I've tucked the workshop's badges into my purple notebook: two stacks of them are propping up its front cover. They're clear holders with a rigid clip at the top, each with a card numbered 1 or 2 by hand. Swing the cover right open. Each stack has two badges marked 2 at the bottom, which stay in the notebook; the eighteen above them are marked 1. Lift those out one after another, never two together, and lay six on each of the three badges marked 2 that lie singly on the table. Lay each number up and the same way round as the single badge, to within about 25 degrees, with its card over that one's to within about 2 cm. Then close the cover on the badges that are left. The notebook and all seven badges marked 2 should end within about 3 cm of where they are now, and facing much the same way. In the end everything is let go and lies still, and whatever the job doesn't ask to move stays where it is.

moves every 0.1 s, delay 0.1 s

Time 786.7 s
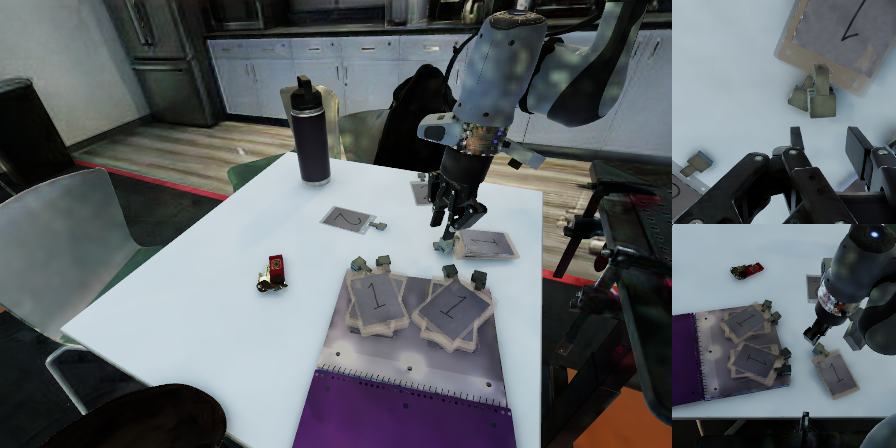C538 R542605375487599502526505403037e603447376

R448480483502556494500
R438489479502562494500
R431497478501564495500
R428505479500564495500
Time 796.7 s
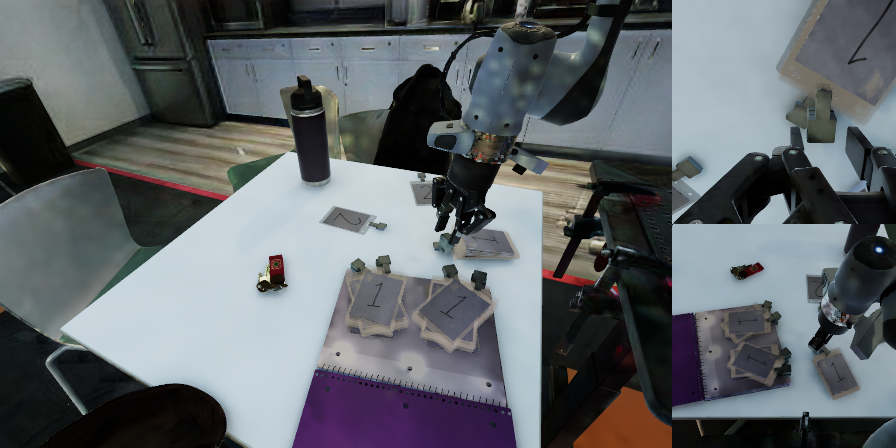C538 R547610375484599501541508409037e600451377

R500485500
R498477499501505500500
R496470498501509499500
R492471497501519498500
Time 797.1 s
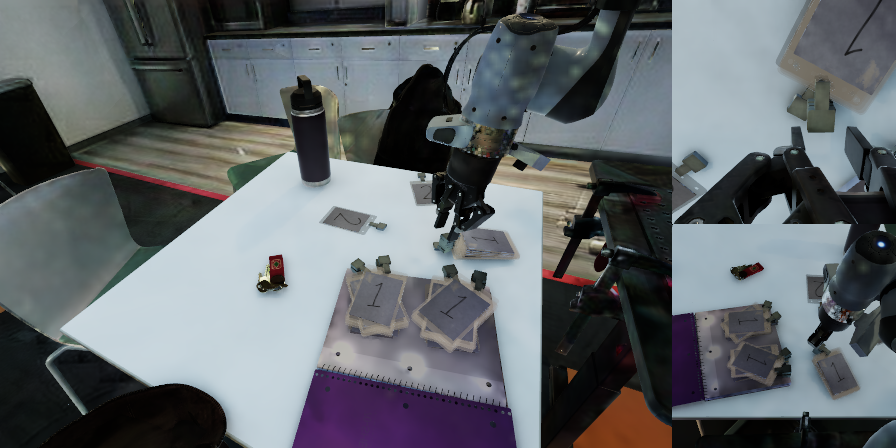C538 R546606375483599501535507407036e602448375

R491474495501527497500
R488483493501539496500
R483490492501549495500
R477496489500556495500
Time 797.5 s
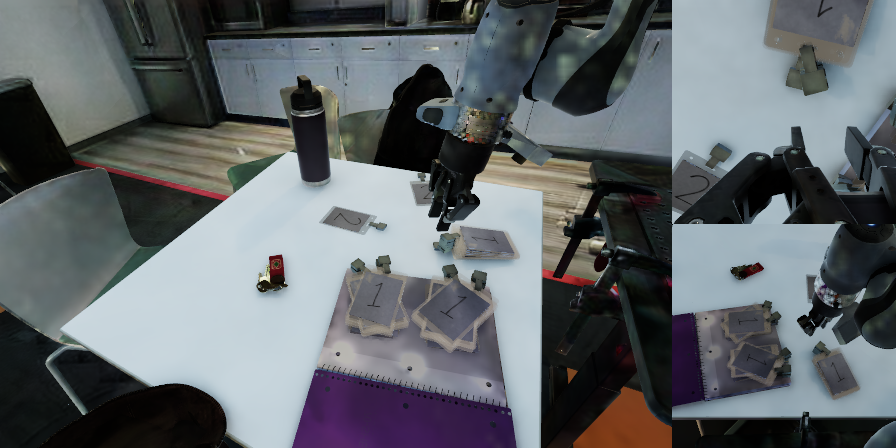C538 R541600374484599504507506400036e604443370

R472499487499560495500
R469500488499561496500
R468502489499562496500
R468503490498562496500
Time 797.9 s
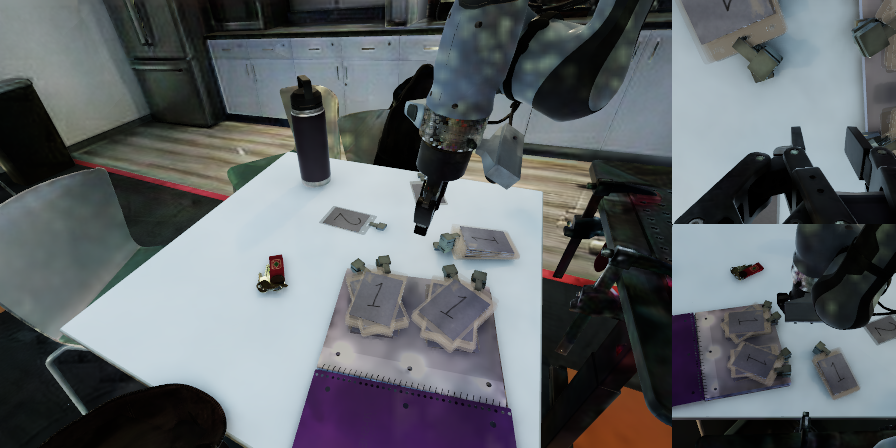C538 R531598369493599510442504419036e600442362

R468506489497561496500
R469510488497555497500
R470514487497549497500
R475520488497538497500
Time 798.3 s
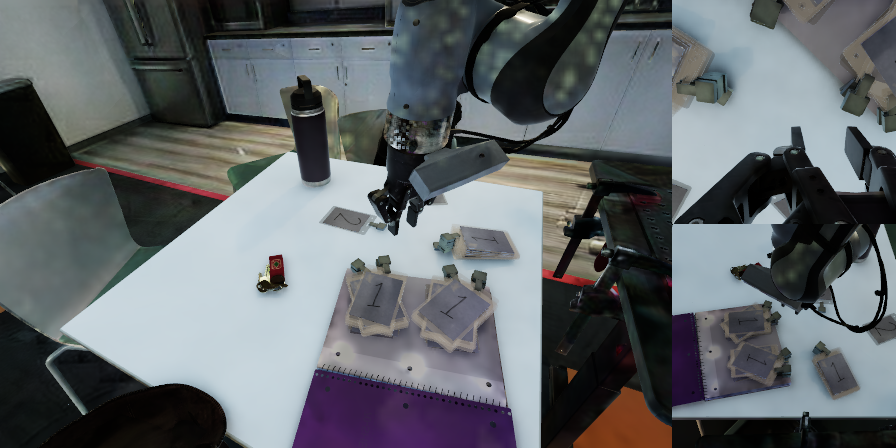C538 R523596366498599511409503458036e596443358

R479525490497529496500
R486530494498518496500
R491533496498510496500
R496532498498505496500
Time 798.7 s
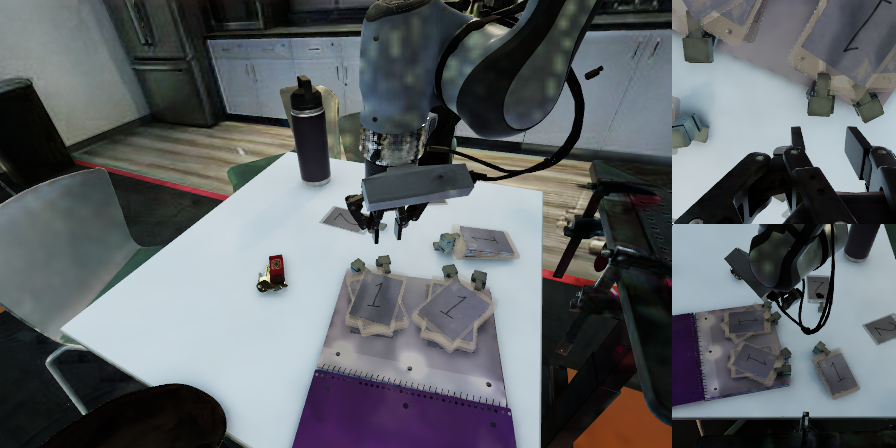C538 R516601363500600509401502486036e591448357

R499531498498503496500
R499527499499502497500
R499523498499502497500
R499520498
